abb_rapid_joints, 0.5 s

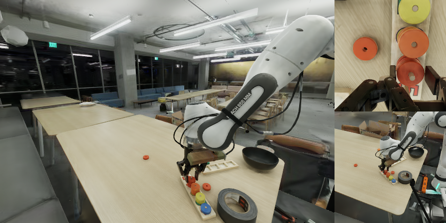R joints 6 7 9 -138 -3 146 46, 483 127 48, 0 1 -100, 48 88 1, 41. Camera 201 562 488, 68 -69 -25, -71 -70 -1
MoveAbsJ [5.6,6.8,8.8,-138.1,-3.3,146.2,45.9], vmax, fine, tool0;
g_MoveTo 40.9;

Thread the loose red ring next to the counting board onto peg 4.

MoveAbsJ [5.7,4.5,8.8,-137.6,-2.7,143.2,47.8], vmax, fine, tool0;
g_MoveTo 51.6;
